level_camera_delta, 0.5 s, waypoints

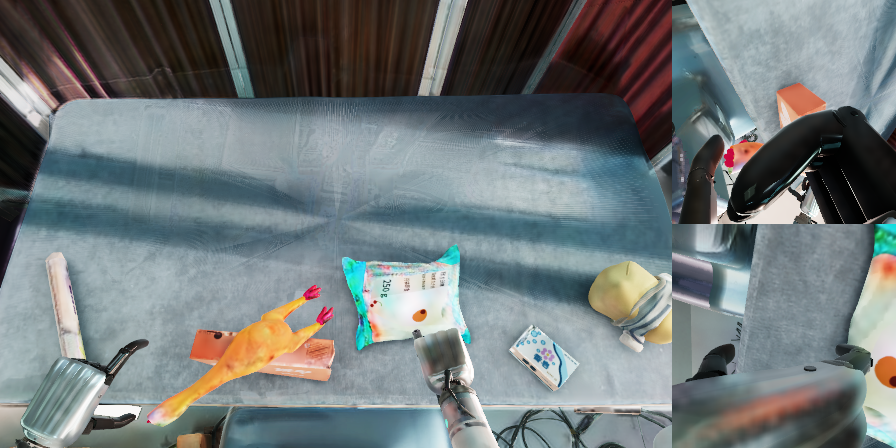R 154 840 140, 2 100 -7, -24 7 97, 105, tips -1 69 139, -7 160 142, -16 79 91, -33 80 77, -49 79 65. L -334 712 103, 51 80 33, 17 -47 87, 104, tips -9 66 144, -5 158 149, 11 78 90, 26 80 78, 42 87 67. Camera 863, -2 88 47, 100 3 0

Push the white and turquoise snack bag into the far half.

R490502527500501500500
